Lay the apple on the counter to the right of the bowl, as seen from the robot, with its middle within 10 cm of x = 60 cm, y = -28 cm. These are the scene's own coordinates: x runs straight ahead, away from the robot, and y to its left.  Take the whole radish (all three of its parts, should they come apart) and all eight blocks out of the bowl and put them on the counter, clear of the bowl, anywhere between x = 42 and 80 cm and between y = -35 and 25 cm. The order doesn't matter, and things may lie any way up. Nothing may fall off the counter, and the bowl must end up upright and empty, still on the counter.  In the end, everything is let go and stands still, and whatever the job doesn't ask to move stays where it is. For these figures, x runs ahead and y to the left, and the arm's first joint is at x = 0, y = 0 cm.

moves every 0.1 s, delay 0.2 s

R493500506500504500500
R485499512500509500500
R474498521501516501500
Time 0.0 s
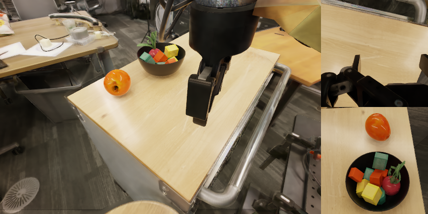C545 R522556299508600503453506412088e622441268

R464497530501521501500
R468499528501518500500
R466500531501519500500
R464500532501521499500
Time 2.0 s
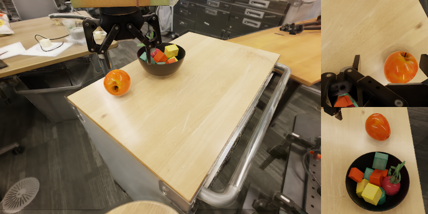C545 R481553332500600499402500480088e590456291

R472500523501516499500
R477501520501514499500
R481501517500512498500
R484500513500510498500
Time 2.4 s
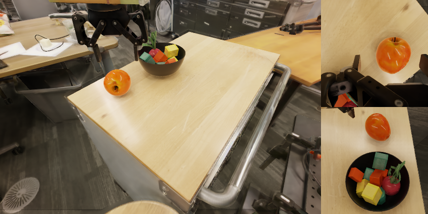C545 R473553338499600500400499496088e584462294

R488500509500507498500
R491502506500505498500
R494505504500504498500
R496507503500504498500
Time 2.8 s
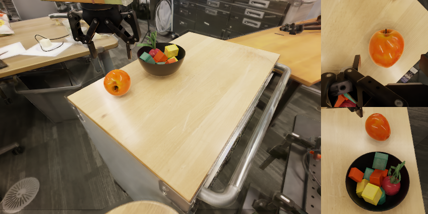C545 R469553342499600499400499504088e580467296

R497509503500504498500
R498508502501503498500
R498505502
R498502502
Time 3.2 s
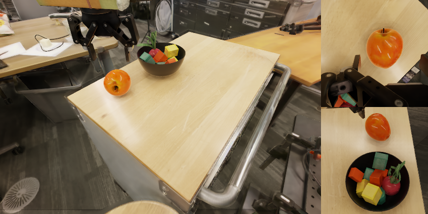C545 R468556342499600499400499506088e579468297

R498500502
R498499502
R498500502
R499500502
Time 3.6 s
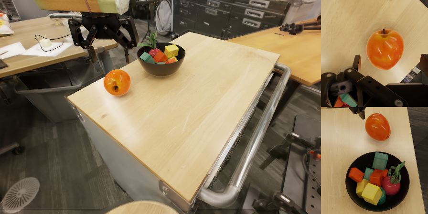C545 R468557342500600499400500507088e578469297

hold
hold
hold
hold
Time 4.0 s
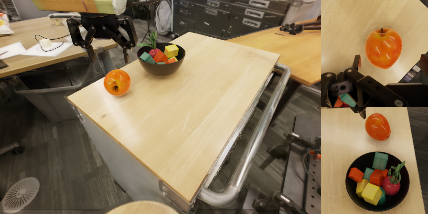C545 R467557342500600500400500508088e577470297

hold
hold
hold
hold
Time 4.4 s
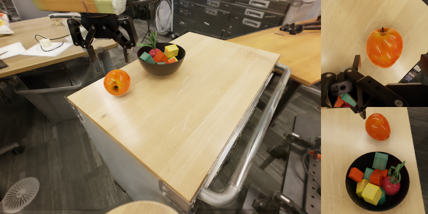C545 R467557343500600500400500508088e577470297

R499506502
R498512505499501500500
R497518506499502500500
R495522506
R494523504
R494523503500502502500
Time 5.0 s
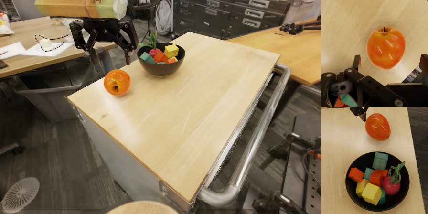C545 R468559343502600500400502509088e576471297

R494523503500501503500
R495522502501501503500
R496516502
R498515501
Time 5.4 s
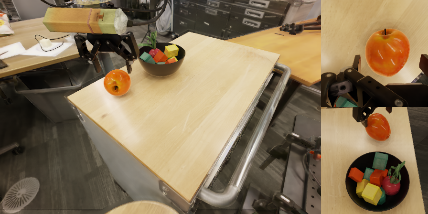C545 R467566344502600499401502510088e574474298

R500513500
R501512500
R501511499
R502511499
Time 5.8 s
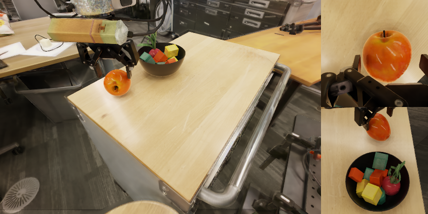C545 R467570344502600499401502510088e574475299

R502511499
R503512499
R502510499
R502507500
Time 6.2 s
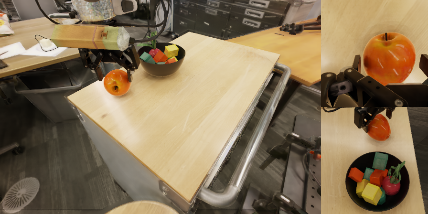C545 R467573344502600499401502510088e573476299

R501504500
R501502500
hold
R500502500501500502460
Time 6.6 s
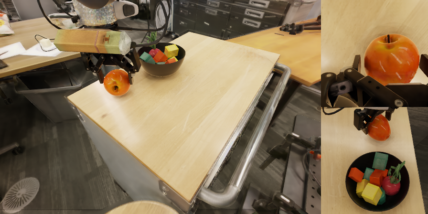C545 R467575344502600499401502510088e573476299

R502501500500500501460
R503499499500500501460
R503498499500500501460
R503499499500500500460
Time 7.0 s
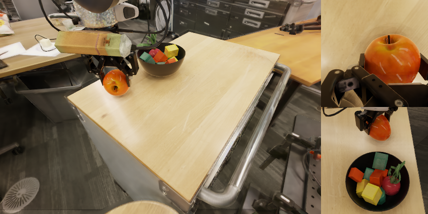C545 R467575344501600500401501510074e573476299

R503499499500500500460
R502499499499500500460
hold
hold
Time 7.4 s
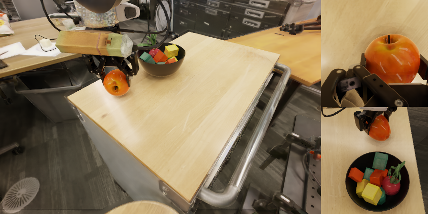C545 R467575344500600500401500510072e574475299

hold
hold
hold
hold
hold
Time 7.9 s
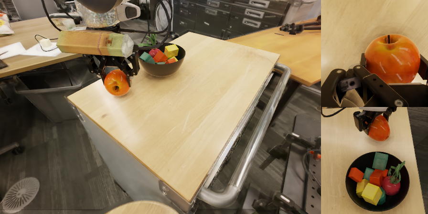C545 R468575344500600500401500511072e574475299

R499499499
R498499499
R499499499
R499500498
R499500499
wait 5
R502487501
R504473502500498499490
R516455509500496499490
R527442515500493499490
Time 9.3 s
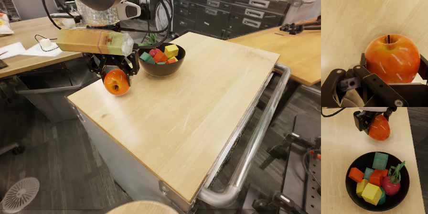C545 R468574344500600500401500511072e575474299

R537448519500493500490
R544460519500493500490
R549474516500494499490
R541487508499495498490
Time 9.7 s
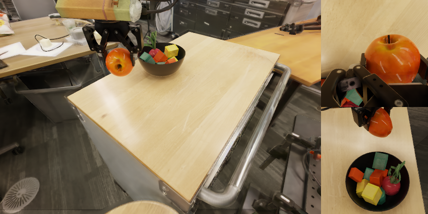C545 R473559349499600500400499505072e580468298

R542493505499495498490
R544495505500495499490
R549495507500495499490
R541496506500496500490
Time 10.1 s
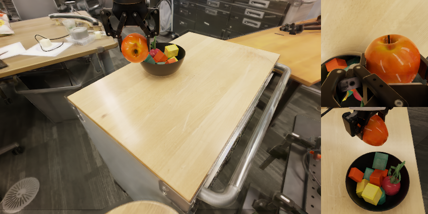C545 R484554354500600499400500500072e588461298

R542497508501496501490
R543498509501495501490
R548500511501495501490
R540500509501496502490
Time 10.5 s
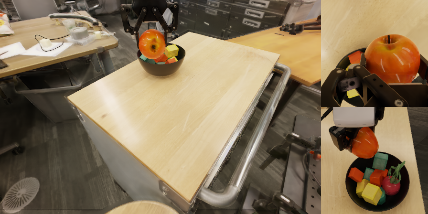C545 R496552357502600498400501496072e594456296

R540501512502496502490
R541502514502495502490
R545503516502495502490
R537502514501496502490
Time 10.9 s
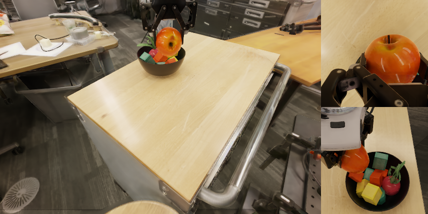C545 R507552361502600498400501491072e601452295

R537502517501496501490
R536503521502495501490
R538504525502495502490
R531504521502496502490
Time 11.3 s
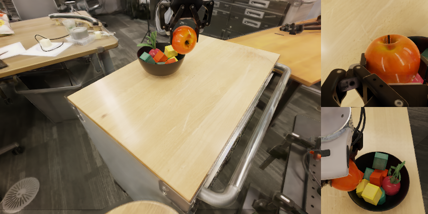C545 R518553366502600498401501487072e605450294

R531504525502496502490
R530505528502495502490
R531505533502495501490
R525505528502496501490
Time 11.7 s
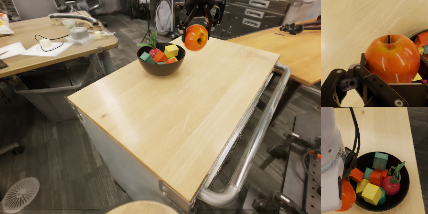C545 R528554373501600498402501483072e608449294

R524506530501496501490
R522508533501495501490
R524510539501494501490
R518510535502496501490
